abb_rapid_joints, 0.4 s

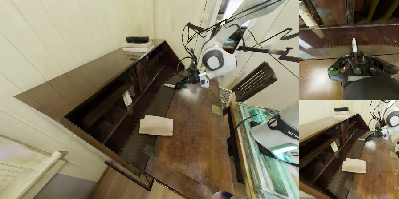R joints -55 19 26 -140 141 152 12, 500 -210 29, 76 0 -65, -2 -100 -2, 37. Camera 413 412 454, 35 -64 -69, -90 -44 -5
MoveAbsJ [-54.8,19.1,26.2,-139.5,141.2,152.3,11.9], vmax, fine, tool0;
g_MoveTo 36.9;

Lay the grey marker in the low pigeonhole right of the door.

MoveAbsJ [-53.7,20.7,25.0,-138.8,144.4,151.8,8.1], vmax, fine, tool0;
g_MoveTo 36.6;
